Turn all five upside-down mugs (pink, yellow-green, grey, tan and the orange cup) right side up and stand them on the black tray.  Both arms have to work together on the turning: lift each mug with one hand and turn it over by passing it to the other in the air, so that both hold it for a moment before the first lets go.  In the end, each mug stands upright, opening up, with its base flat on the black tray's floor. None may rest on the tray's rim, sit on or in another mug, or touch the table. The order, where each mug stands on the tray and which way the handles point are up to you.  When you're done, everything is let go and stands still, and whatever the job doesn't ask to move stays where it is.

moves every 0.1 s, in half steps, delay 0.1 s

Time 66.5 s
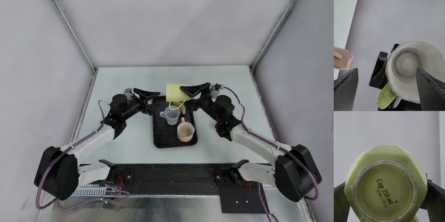C560 R510646357435502576500600497077 L485656356571518568499404527063

L550498518496504493500
L555494519497502495500
L555480519501498494500
R500504500 L545470514506498494500
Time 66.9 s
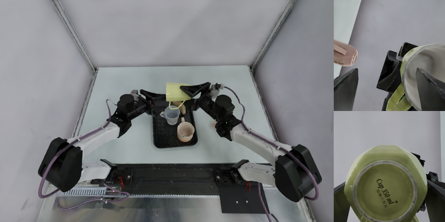C560 R510645357435502576500600498077 L493660356573522564501405532063

R500506500 L535470513507498493500
R500506500 L520474513506498494468
R500504500 L516476514506498494468
L510474512506500494477
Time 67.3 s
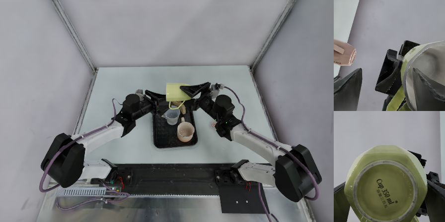C560 R510646357435503576501600497077 L497659356573521565500405531032

L509480511
L508480509
L508480509
L508480509
L508480509
